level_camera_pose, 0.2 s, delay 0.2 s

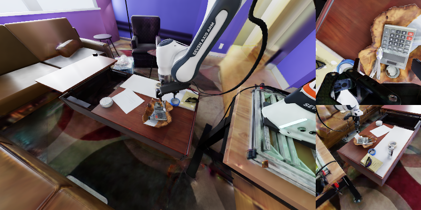R 84 458 443, 14 99 -1, -96 14 -23, 90. Camera 686, 3 76 65, 100 -4 0
R521615361514599499404514477090

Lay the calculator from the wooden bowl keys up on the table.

R511629364516599501403516484090
